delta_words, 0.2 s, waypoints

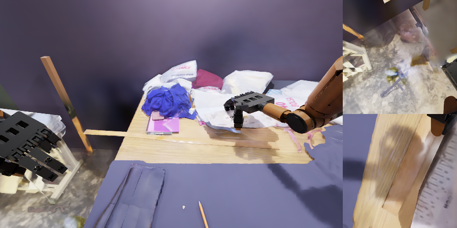R 349 502 615, -1 99 -12, -41 -11 -90, 100, tips -83 -49 164, -153 -176 132, -127 -196 133, -37 -90 43, -19 -109 35. L -474 462 302, -11 99 1, 97 11 23, 101, tips -97 62 158, -140 167 148, -116 190 146, -37 90 42, -18 109 35. Base. Camera 601, 0 60 80, 100 0 0

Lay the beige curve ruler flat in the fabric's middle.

R left 6 near 8 ccw 4 close 4i499499499m500500500r500500500l500500500 L right 0 close 1t500500500i500500499m500500500r500500500l500500501 B500500500
